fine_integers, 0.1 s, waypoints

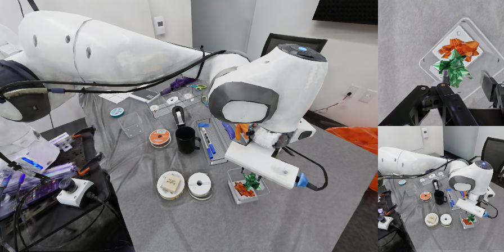R 578 -563 117, 0 -1 -100, -32 95 -1, 45. Camera 307 -658 536, 40 62 -67, 81 -58 -6
57841,-56296,11654,5084,-30987,120,4527

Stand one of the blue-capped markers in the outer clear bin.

57530,-54987,13278,5240,-30956,46,4518
